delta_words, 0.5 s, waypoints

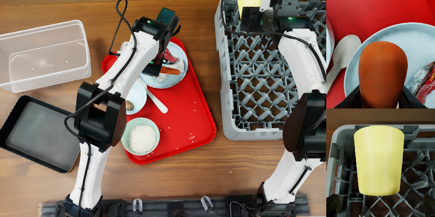R 281 720 524, 0 74 68, 100 0 1, 83. L -53 811 401, -14 98 14, 23 -10 97, 34. Camera 891, -1 95 30, 100 1 0

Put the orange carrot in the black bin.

R left 5 up 36 near 94 tipnear 3 ccw 4 tipright 1 open 1 L left 91 up 72 near 46 tipaway 3 cw 4 tipright 1 close 34
